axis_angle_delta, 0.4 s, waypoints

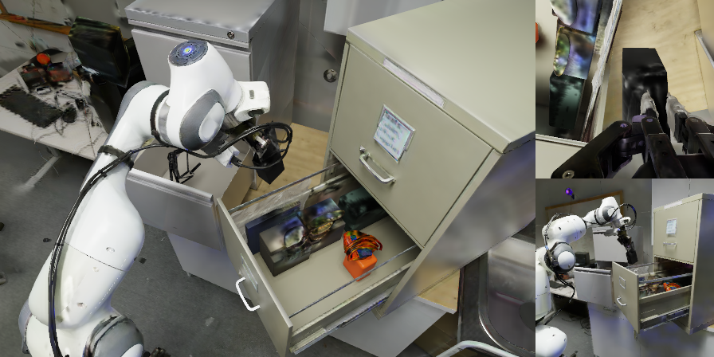R 639 -53 502, 39 -15 -91, 29 96 -4, 9. Camera 107 -351 1113, 57 29 -77, 45 -89 0

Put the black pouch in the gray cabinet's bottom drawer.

position: 3.4 17.8 -4.6; rotation: 0.13 0.22 0.97 19.9; gripper: 0.0
